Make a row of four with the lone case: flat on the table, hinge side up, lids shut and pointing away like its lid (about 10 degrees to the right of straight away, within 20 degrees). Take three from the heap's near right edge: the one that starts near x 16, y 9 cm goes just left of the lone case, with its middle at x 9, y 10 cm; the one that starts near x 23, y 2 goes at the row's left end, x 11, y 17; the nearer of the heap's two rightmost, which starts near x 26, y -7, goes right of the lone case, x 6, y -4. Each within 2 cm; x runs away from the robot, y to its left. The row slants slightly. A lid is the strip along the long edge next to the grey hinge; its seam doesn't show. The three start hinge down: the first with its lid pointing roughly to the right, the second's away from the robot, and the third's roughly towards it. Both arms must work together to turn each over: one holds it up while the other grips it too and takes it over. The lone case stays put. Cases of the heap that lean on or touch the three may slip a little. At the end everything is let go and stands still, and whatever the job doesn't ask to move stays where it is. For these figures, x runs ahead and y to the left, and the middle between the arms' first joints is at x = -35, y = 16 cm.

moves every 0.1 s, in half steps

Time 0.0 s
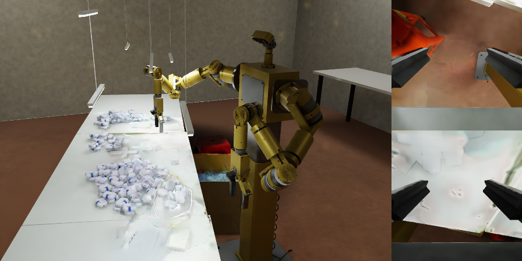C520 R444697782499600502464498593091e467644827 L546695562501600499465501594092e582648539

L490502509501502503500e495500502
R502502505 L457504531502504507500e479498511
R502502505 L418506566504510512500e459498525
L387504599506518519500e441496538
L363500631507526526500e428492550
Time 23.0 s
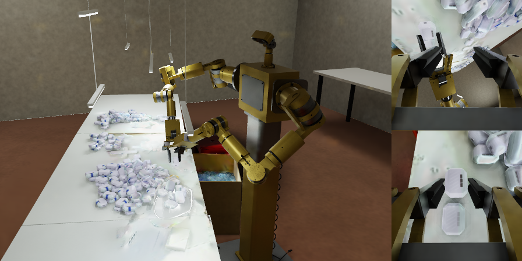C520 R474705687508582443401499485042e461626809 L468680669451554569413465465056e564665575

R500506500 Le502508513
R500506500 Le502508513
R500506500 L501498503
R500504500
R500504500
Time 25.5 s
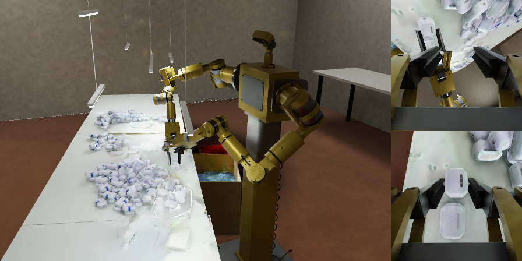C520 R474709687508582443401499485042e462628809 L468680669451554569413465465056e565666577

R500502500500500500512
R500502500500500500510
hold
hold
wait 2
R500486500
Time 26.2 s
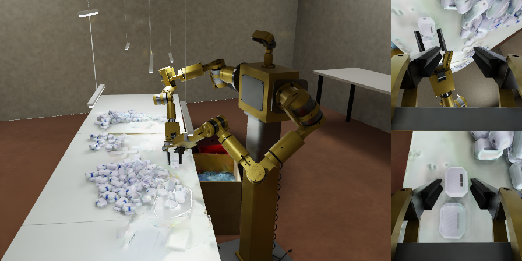C520 R474709687508582443401499485051e462628809 L468680669451554569413465465056e565666577

R500472500
R486448508
R475428516
R451426518
R436430519
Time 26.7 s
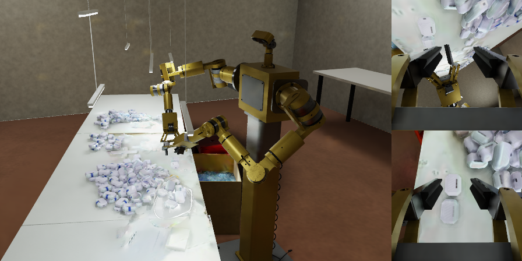C520 R470695690510582444401500483051e460621811 L468680669451554569413465465056e565666577

R457460512
R484488503
hold
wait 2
R491502501e500502500
R467510503e502506501
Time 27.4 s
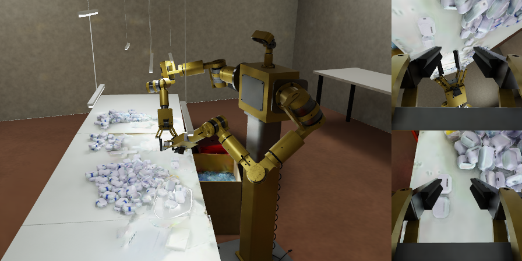C520 R464691692508582443401499484051e460619813 L468680669451554569413465465056e565666577

R439520510e502512501
R418528519e503518503
R409534527e504520501
R409538533e504520501
R419538534e504518501
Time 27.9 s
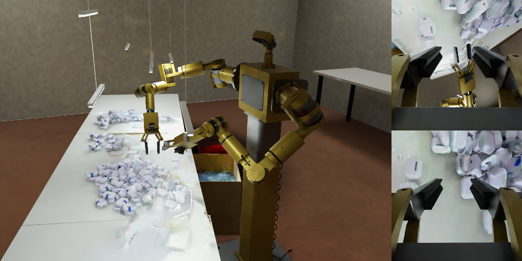C520 R442699697508582443401498483051e461624813 L468680669451554569413465465056e565666577

R437532532e504514501
R463520520e502510501
R486508508e502504501
hold
hold
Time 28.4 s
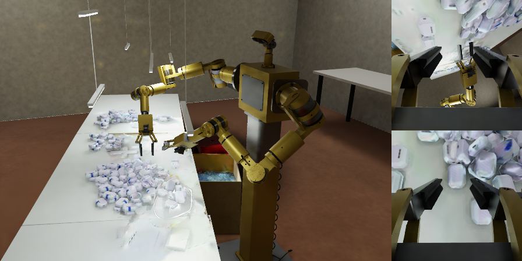C520 R435702701508582443401499484051e461626813 L468680669451554569413465465056e565666577

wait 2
R501510498499500497500
R502520494
R505524493
R505522493
R505520493
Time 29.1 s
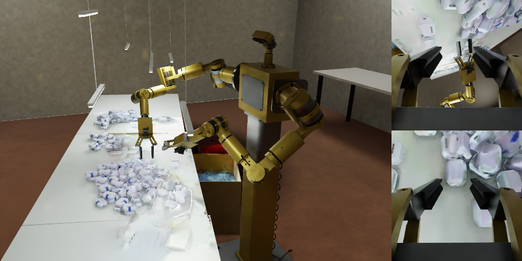C520 R435707701509582443401500485051e462628812 L468680669451554568413465465056e565666577

R505518491
R506514489
R507508488
R505504485
R504502484
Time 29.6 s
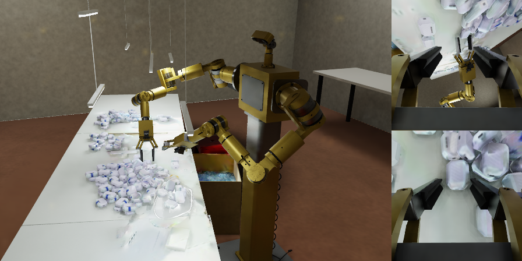C520 R436710698509582443401500484051e462630810 L468680669451554568413465465056e565666577

R503502486
R502502490
R500500494500500500460
R501500498500500500460
R501500498498500499460
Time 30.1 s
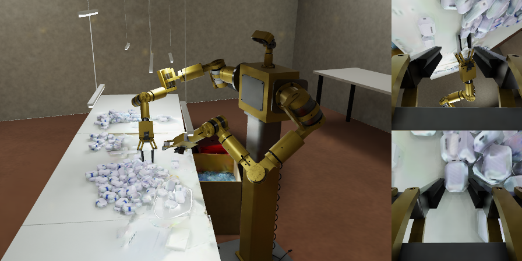C520 R437711696509582443401500485042e462630808 L468680669451554568413465465056e565666577

R500500500500500500460
R500500500500500500460
hold
hold
R500488506
R497474514
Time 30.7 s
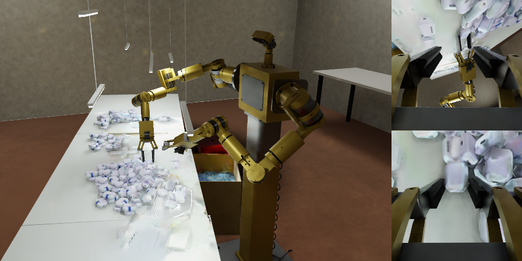C520 R437710695510581443401500484042e462630808 L468680669451554568413465465056e565666577

R495462519
R492452521
R491444524
R490436526
R492460516
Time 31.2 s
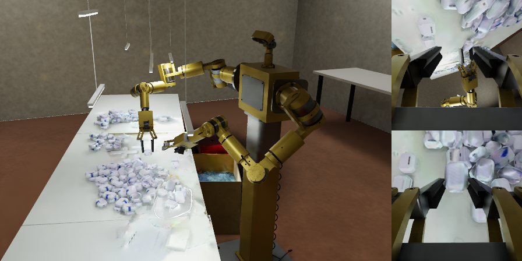C520 R436697701510581443401501484042e460623814 L468680669451554568413465465056e565666577

R494488504
hold
hold
R500500500505536474490
R500500500510572450490
R500500500508576448490
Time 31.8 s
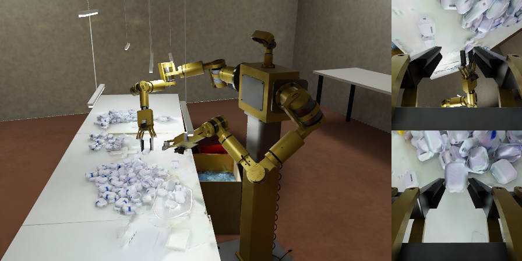C520 R436696702509582443406526521042e460622815 L468680669451554568413465465056e565666577

R498498499508578448490
R500500500509578446490
R501498498509576446490
R500500500508576448490
R498500499508576448490 Le502506511
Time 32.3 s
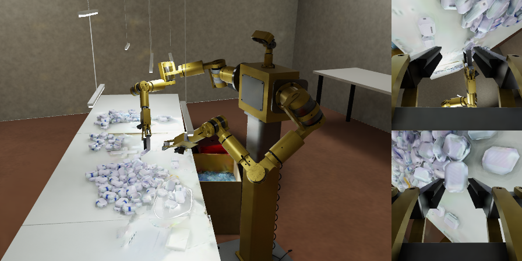C520 R436695702509582443463556574042e460621815 L468680669451554568413465465056e565666577

R508494496501552462490 L495502509e498506518
R516484491494530476490 L492500523
R519484494493524478490 L490502522
R517488495493526478490 L490502522
R517488495493526478490 L491502520
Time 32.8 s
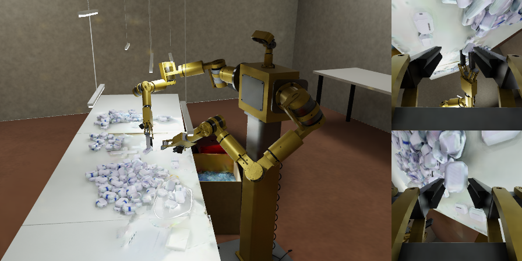C520 R440692700510577437510563577042e461622820 L466680673451554568413465464056e563666581

R518488498494524476490 L490500522
R518486496492524476490 L488500521
R517486494492524476490 L490502522
R518488498494522475490 L491502520
R517488495494522476490 L491502520e494502528
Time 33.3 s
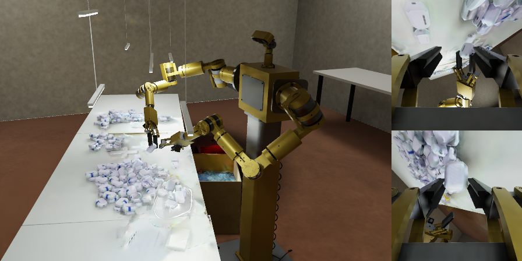C520 R445687698512568428545561566042e462624827 L463681679451554568413465464056e561665586

R510494497496512488490 L493500512e497504525
R510496502498510489490 L495498513
R512490496496516482490 L493502514
R510492497495514483490 L493502512
R510494497497512484490 L496500511
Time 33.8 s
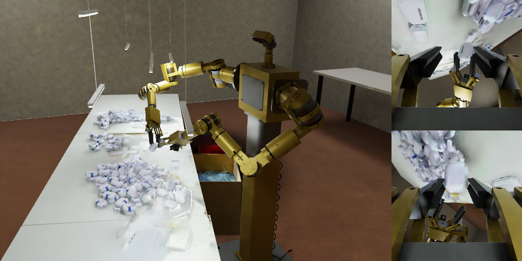C520 R448684696512564424561555556042e463625831 L461681682451554568413466464056e559665590

R511494498497510484490 L494500511
R510492497496510488490 L494500511
R507494498498510489490 L495500509
R507494498498508489490 L497502509
R507494498498508489490 L497502509
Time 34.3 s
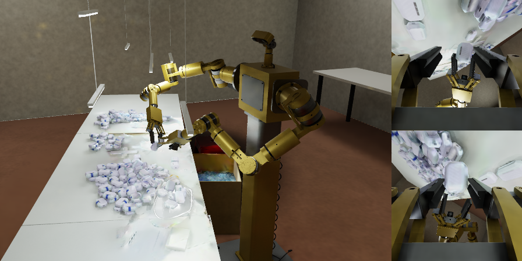C520 R450682695513560421573548549042e464626833 L460682685451554568413466464056e558665592

R507496498497508490490 L495500507
R505496498496506492490 L496500505500498500500e500504517
R504498499499504491490 L498500506e501504515
R504498499499506491490 L501500509
R503498499498504495490 L499502504
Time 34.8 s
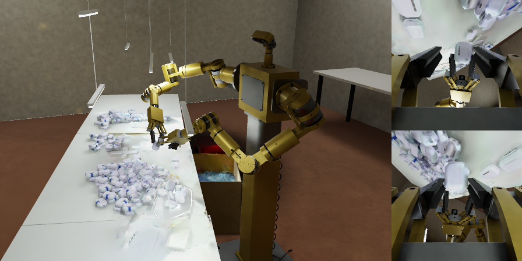C520 R452681695513557419579543544042e464626834 L459681686450553568414465464056e558665594

R504500501499502496490 L497502503
R503498499499504496490 L497502503
R503496499498504495490 L499500504
R503496499498504495490 L499500504
R503498499500504494490
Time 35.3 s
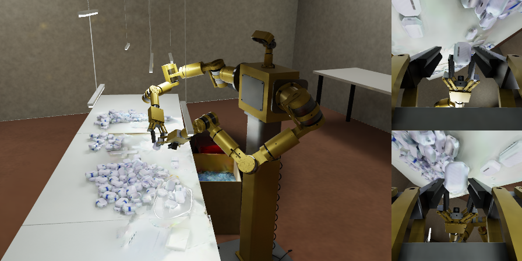C520 R452681695513556418582540541042e465627835 L458682687450553568413466464056e558664595

R504498499500504494490 L499500502
R503496499498504495490 L497500503
R503498499498502495490 L497502503
R503498499499504496490 L499502504
R504496499499504496490 L499500504
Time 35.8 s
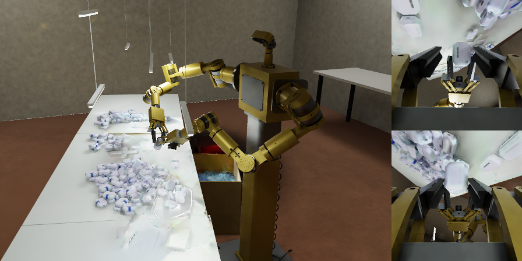C520 R454680694513554417586536537042e465627836 L458682688450553568413466463056e558664596

R504496499499502496490
hold
hold
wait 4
L492506504
L485512505
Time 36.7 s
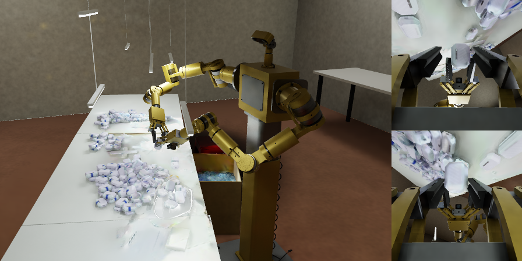C520 R454680694514554417587534537042e465627836 L456683689450554568414465464056e557664597

L490508505
L492508505
L489508507
L490508505
L492506505e491490495
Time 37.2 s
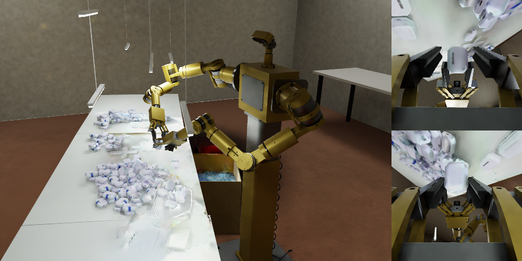C520 R454680694514554417587534537042e465627836 L454685691450553568414465463056e556663598

L492508505e492490493
L491510501
L495506502
L496504505
L495504507501502498500
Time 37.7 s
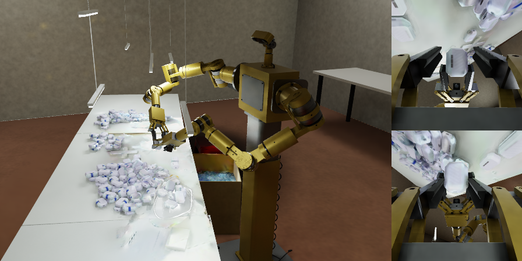C520 R454680694514554417587534537042e465627836 L452687691450554568413466464056e555662598

L495504507
L494502504
L496502505
L497504503
L499502504
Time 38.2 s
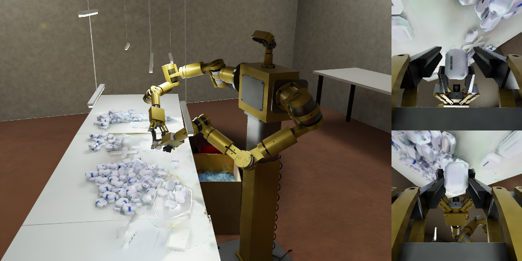C520 R454680694514554417587534537042e465627836 L451688692451554568413466464056e554661599

L499502504e498496489
L497502503e498494489
L496504499
L497502501
L497502501
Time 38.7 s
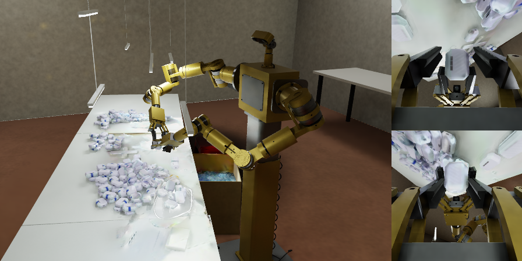C520 R454680694514554417587534537042e465627836 L450688693451554568413466464056e554660598

L497504503
L497502503
L499502504
L499502504
L499502504e497496490
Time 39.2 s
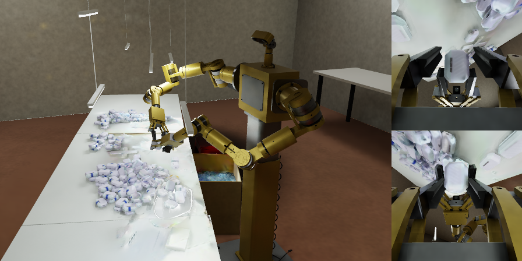C520 R454680694514554417587534537042e465627836 L450689695451554569413466464056e553659599

Le498494489
L497502497499500502460
L499502497500500500460
L501502498500500500460
L498500499500498500460
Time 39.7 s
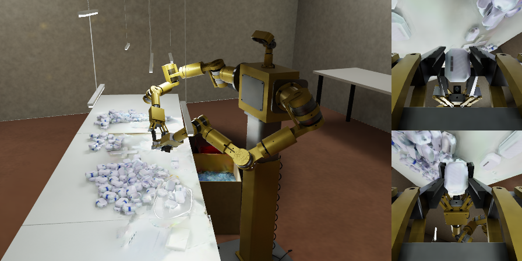C520 R454680694514554417587534536042e465627836 L450689695451553569413466464042e553659598

L500502500500500500460
L502500501500500500460
hold
hold
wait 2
R500500500500500500516
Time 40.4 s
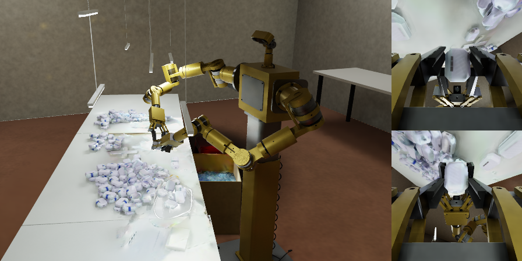C520 R454680694514554417586534537042e465627836 L450689695451553569413466464042e553659598

R500502500500500500516
R500500500500500500514
R500500500500500500505
hold
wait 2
R498490512 L508490490
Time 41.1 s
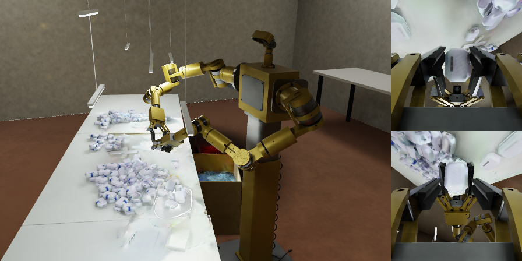C520 R454679695514554417587534536055e465627837 L450688695451553569413466464042e553659597

R496480524 L514482480
R493478530 L516478474
R491478531 L516478474
R493488519496490518500 L508488484483518524490
R496496505494478534500 L500498494465538549490
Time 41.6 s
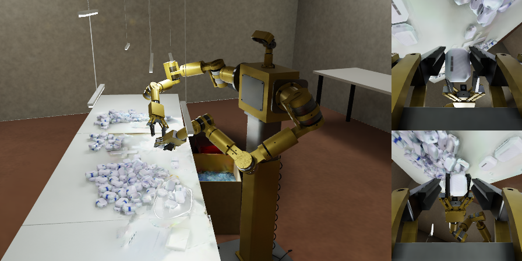C520 R453675700514554417580543541055e466624842 L454685690451553569416451477042e554659591

R502500501496476535500 L498502495462540552490
R500498500493478536500 L498500495463540550490
R500500500493478536500 L498500495462540552490
R502502501494476534500 L496498494462540552490
R492506504497478531500 L505504493470532536490
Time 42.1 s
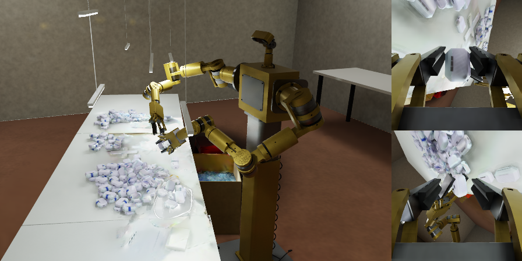C520 R452675701514554417549569553055e467626841 L454685690452554569451418529042e552654586

R483512506500482530500 L509508488477522521490
R480510508500482530500 L510510489479522518490
R480510508499482527500 L510508489479522516490
R480510508499482527500 L509506488481522517490
R479512510500480528500 L510508489481524517490
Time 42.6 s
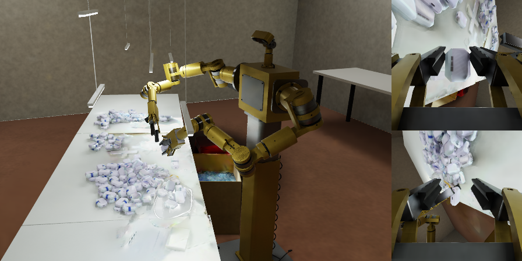C520 R447678704512558419517579559055e466627840 L458687688457559568475420554042e550650582

R480512508500480528500 L510508489481524517490
R479510505500482528500 L510506489481522517490
R480512508500480528500 L510508489483522517490
R480510508500480528500 L510508491483524517490
R480510508501480526500 L510510489481526517490
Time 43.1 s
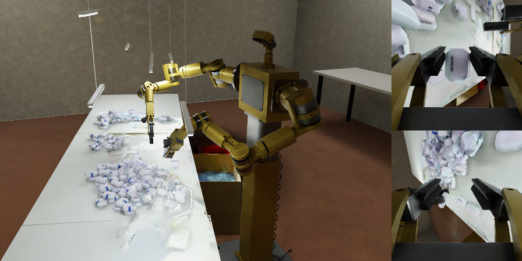C520 R441682707512562423483578560055e466627838 L461690686463564567504429570042e548645580

R481510506499478525500 L510508491483526517490
R481510506499480525500 L510506491486524516490
R480512508501480526500 L512508490484526515490
R480510508500478528500 L512508490484526515490
R481510506499478525500 L510508491486526516490
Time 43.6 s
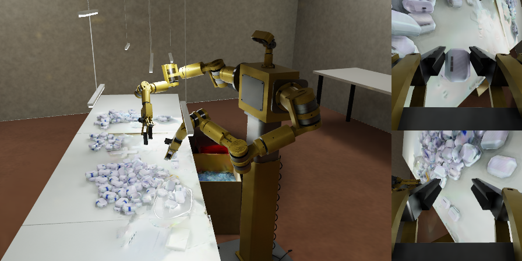C520 R436686709511565425451569553055e465628835 L465693683470569565534443575042e546642580

R480510508499478525500 L510508491486526516490
R478510507501478526500 L510508491486526516490
R480512508501478526500 L512508491488528517490
R481510506499478525500 L512508491488528515490
R480510508502478524500 L512508491486528514490
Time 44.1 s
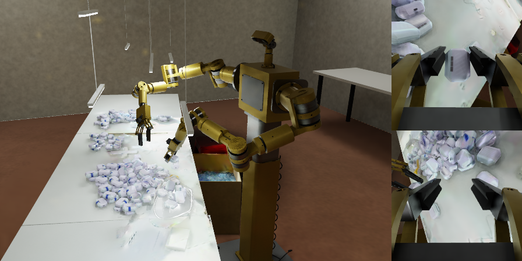C520 R431689712510569428424552539055e464628831 L469696680476573563561461569042e545639580

R481510506502478524500 L512508491488528515490
R479508505499476525500 L512508491488528515490
R480510508500476523500 L512508491488528515490
R481510506502476524500 L511506493490528516490
R481510506502476524500 L511508493490528516490
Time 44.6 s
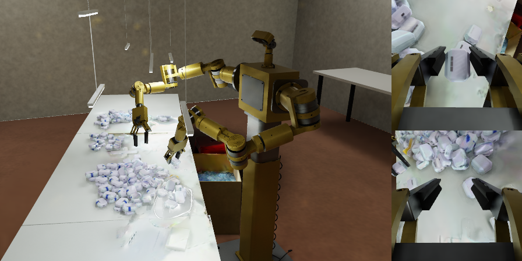C520 R425692714510572432407530519055e463628827 L472699678482577561583479551042e544637581

R481510506500476523500 L514510492491530514490
R481510506500476523500 L514508492491530514490
R481510506501476522500 L511508493491528514490
R483508506501478520500 L511506493491526512490
R489504502502488513500 L506504496495518507490
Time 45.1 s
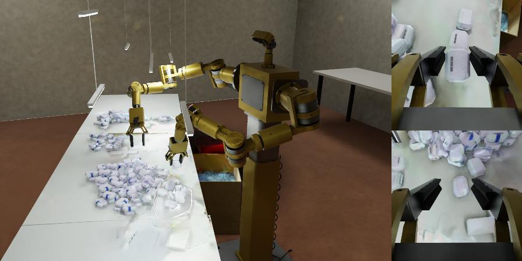C520 R420695717509575435401510498055e462627823 L476701676488580558596493528042e542635583

R489504502500488513500 L505504498495516507490
R488508504501482515500 L508504496495520509490
R488508504502484513500 L508504496497520509490
R494502500499492508500 L503502497498510506490
R499504497 L500506500
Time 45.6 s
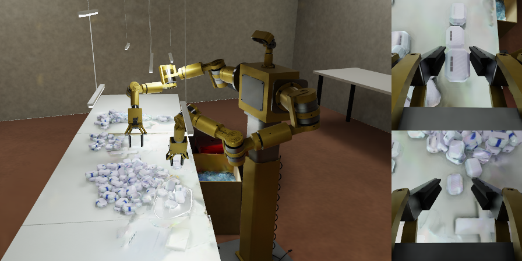C520 R418696717508576436401499487055e462627821 L477702675491582557599500515042e542634585

R501510498 L498510499
R501510496 L500512500
R503510497 L502510501
R501508496 L502510501
R501506498 L500506500
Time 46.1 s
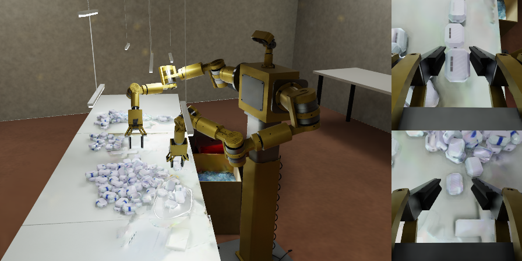C520 R418698717508576436401499487055e462628820 L477705675492582557599500515042e542635585

R501504498 L500506500
R501506498 L500506500
R501506498 L500506500
R501506498 L500506500
R501506498 L500506500
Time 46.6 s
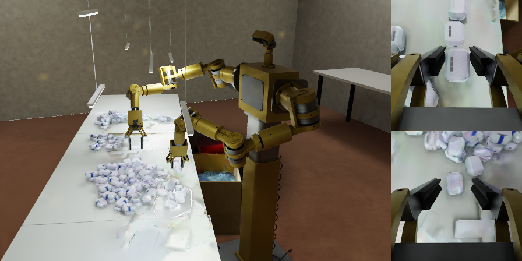C520 R418699716508576436401499487055e462628820 L477706675491582557599500515042e542636585

R501504498 L500506500
R503504499 L500504500
R501504498 L500504500
R500504500 L500504500
R501504498 L500504500
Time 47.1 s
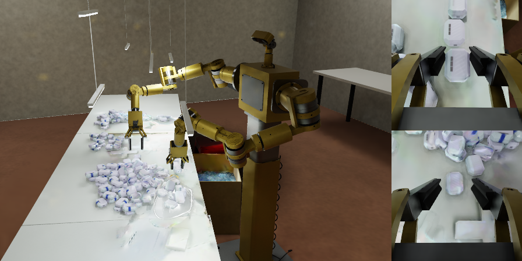C520 R418701716508576436401499487055e462629820 L477708675491582557599500515042e543636585

R501504498 L499506502
R501504498 L501506503
R501504498 L502504501
R501504498 L500504500
R501506498 L500504500
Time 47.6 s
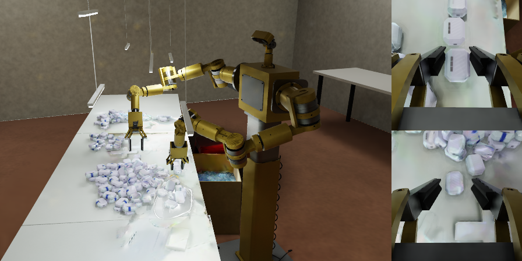C520 R418702715508576436401499487055e462629819 L477709675492582557599500515042e543637586

hold
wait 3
L500504500
L500504500
L500504500
L500504500
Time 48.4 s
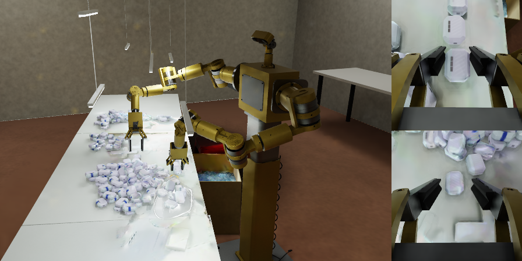C520 R418702715508576436401499487055e462630819 L477710675491582557599500515042e543637586

L500504500
L500504500
L500506500
L502504501
L502504501
